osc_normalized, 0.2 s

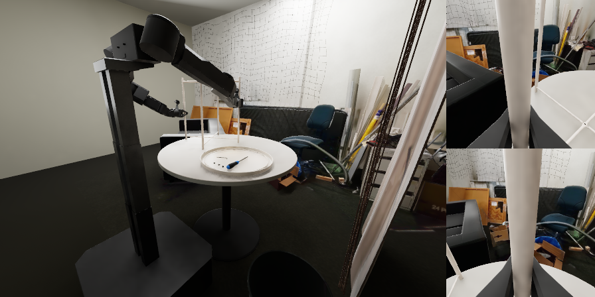R 756 -10 329, 93 37 -4, 37 -93 1, 14. L 524 387 239, 99 -5 -9, -5 -100 -1, 14. Camera -384 -854 409, 71 63 -31, 67 -75 0

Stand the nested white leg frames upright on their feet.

[0.000, -0.003, 0.007, 0.000, 0.000, 0.000, 1.00, 0.002, -0.003, 0.005, 0.000, 0.000, 0.000, 1.00]
